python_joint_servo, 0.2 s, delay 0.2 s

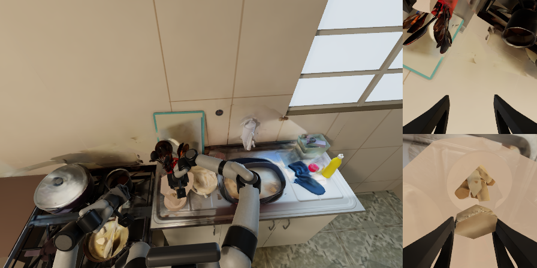R joints -81 21 -75 -83 -18 -45 -67, 405 54 294, -2 10 -99, -18 98 10, 38. L joints 40 66 120 -142 27 -41 -89, 284 262 508, 78 -2 -63, -31 86 -41, 47. Camera -129 -46 1221, 70 -4 -71, -8 -100 -2
right.servo_j([-1.422, 0.359, -1.304, -1.455, -0.315, -0.793, -1.163])
right.gripper.move(0.038)
left.servo_j([0.703, 1.157, 2.090, -2.482, 0.464, -0.720, -1.549])
left.gripper.move(0.047)

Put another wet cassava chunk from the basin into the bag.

right.servo_j([-1.383, 0.332, -1.312, -1.435, -0.358, -0.779, -1.143])
right.gripper.move(0.000)
left.gripper.move(0.048)
